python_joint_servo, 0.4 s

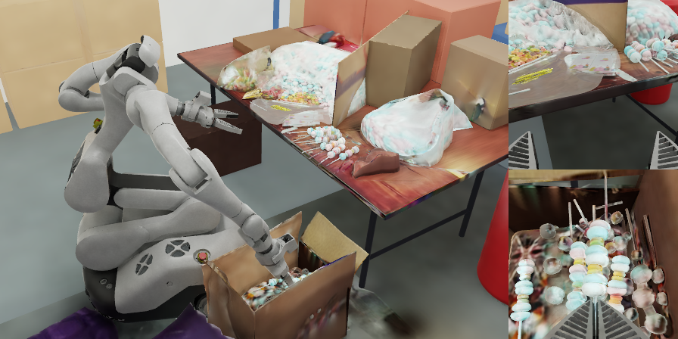R joints 43 -75 -147 -101 83 -12 -7, 453 -375 327, 39 14 -91, 42 -91 4, 2. L joints 127 -4 -9 -163 -5 17 -6, 341 267 625, 93 2 -35, 1 -100 -2, 119. Camera 165 -1605 1674, 11 82 -56, 99 -13 0
right.servo_j([0.746, -1.310, -2.571, -1.757, 1.447, -0.204, -0.114])
right.gripper.move(0.002)
left.servo_j([2.222, -0.063, -0.158, -2.850, -0.083, 0.290, -0.105])
left.gripper.move(0.119)

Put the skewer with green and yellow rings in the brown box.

right.servo_j([0.776, -1.274, -2.640, -1.745, 1.469, -0.172, -0.113])
right.gripper.move(0.017)
